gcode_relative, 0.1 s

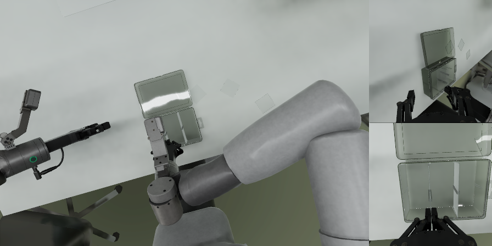R 205 21 75, 21 0 -98, -1 -100 -1, 1. L 321 169 151, 0 -71 -71, -1 -71 71, 65. Camera 381 -93 762, -19 7 -98, -29 -96 -1

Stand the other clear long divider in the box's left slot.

T1 G91 G1 X0.2 Y0.1 Z-1.6 A0.0 B0.0 C0.0 S0.0
T2 G91 G1 X0.0 Y0.0 Z0.0 A0.0 B0.0 C0.0 S64.5
